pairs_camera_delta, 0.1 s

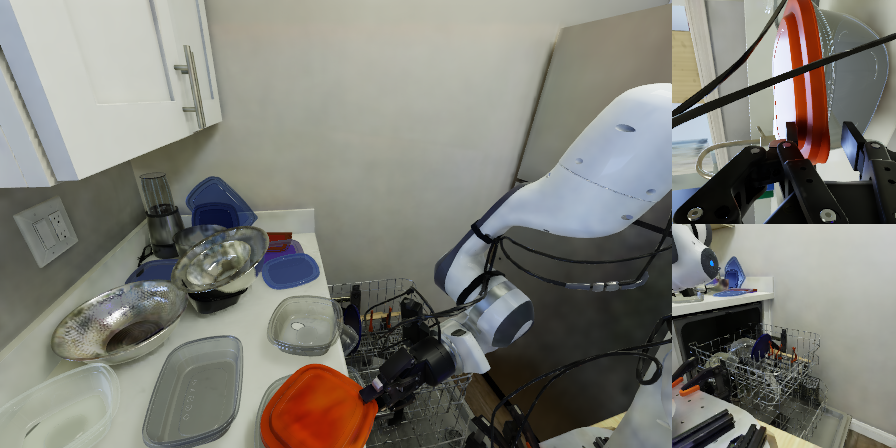R 57 306 480, -88 35 -32, 16 86 49, 40. Camera 551, 1 -91 -42

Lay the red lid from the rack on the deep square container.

position x=-12 y=+5 z=-1 rotation rx=+0.1 ry=+0.4 rz=-0.7 grip=+1
